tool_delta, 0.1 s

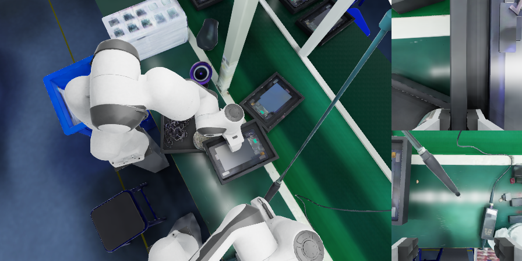R 243 764 -119, 2 100 0, 47 -1 -88, 78. L 140 963 254, 2 100 -1, 41 -1 -91, 14. Camera 1072, 0 96 27, 100 0 0

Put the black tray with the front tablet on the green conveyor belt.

R500500500 L546495502502498496486
